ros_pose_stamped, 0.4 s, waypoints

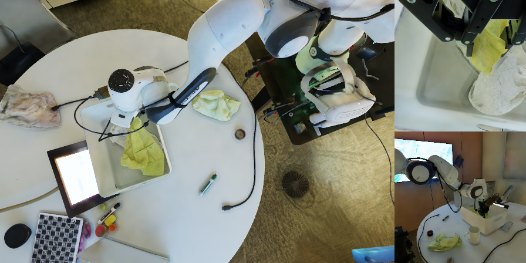R 824 -11 123, 21 -2 -98, 96 18 20, 36. Camera 631 281 949, -6 -18 -98, -95 32 0
pose: {position: {x: 0.8238, y: -0.0108, z: 0.1227}, orientation: {x: 0.638, y: 0.763, z: 0.059, w: 0.090}}
gripper: {position: 0.0364}

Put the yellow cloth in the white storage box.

pose: {position: {x: 0.8299, y: -0.0181, z: 0.1220}, orientation: {x: 0.634, y: 0.764, z: 0.070, w: 0.095}}
gripper: {position: 0.0002}
